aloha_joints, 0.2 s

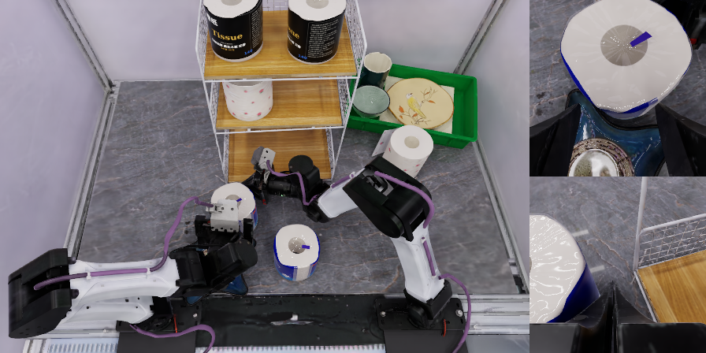R joints 43 124 55 59 -32 -3, 317 118 64, 24 96 -13, 97 -25 -5, 0. L joints -71 60 21 -9 -59 -42, 195 142 84, 91 -5 -41, -7 -100 -3, 75. Camera -155 24 956, 49 3 -87, 0 -100 -3
[-1.244, 1.055, 0.359, -0.161, -1.022, -0.738, 0.89, 0.746, 2.164, 0.960, 1.032, -0.556, -0.055, 0.00]

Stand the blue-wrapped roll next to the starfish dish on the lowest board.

[-1.188, 1.102, 0.300, 0.079, -0.968, -0.625, 0.91, 0.784, 2.181, 0.922, 1.100, -0.527, -0.060, 0.00]
